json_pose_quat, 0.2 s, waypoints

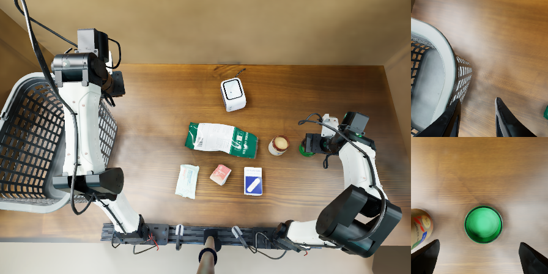R 333 -392 96, 33 -2 -94, -6 -100 0, 89. L 421 327 305, 35 27 -90, 26 -95 -19, 34. Camera 55 7 898, 35 2 -94, 3 -100 -1
{"right": {"position": [0.333, -0.392, 0.096], "rotation": [0.004, 0.985, -0.029, 0.169], "gripper": 0.089}, "left": {"position": [0.421, 0.327, 0.305], "rotation": [0.120, -0.968, -0.109, -0.193], "gripper": 0.034}}

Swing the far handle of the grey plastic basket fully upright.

{"right": {"rotation": [0.005, 0.985, -0.029, 0.170], "gripper": 0.090}, "left": {"position": [0.430, 0.351, 0.313], "rotation": [0.139, -0.958, -0.133, -0.213]}}
